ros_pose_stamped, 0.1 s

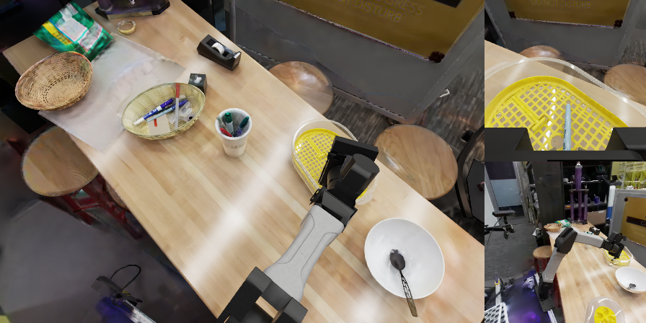R 564 -44 37, 82 18 -55, 21 -98 -1, 26. Camera 157 0 786, 37 22 -90, 51 -86 0
pose: {position: {x: 0.5642, y: -0.0442, z: 0.0368}, orientation: {x: -0.874, y: -0.090, z: -0.473, w: 0.056}}
gripper: {position: 0.0261}

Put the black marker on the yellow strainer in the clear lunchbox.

pose: {position: {x: 0.5536, y: -0.0394, z: 0.0726}, orientation: {x: -0.866, y: -0.106, z: -0.485, w: 0.061}}
